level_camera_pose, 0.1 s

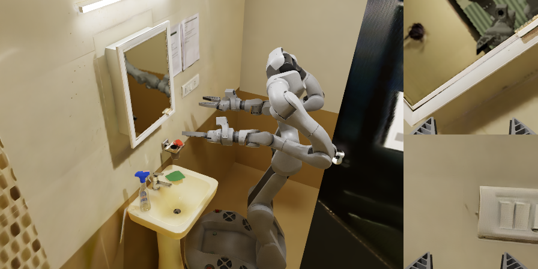R 8 1063 1919, -94 7 33, 33 -3 94, 64. L -75 1011 1482, -97 9 23, 23 61 76, 69. Camera 1474, 0 56 83, 100 0 0
R502766730406507533533497594064 L481753621403509523523561576069

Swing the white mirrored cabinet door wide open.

R500766733406501535535497594055 L479752627404505527522573565058
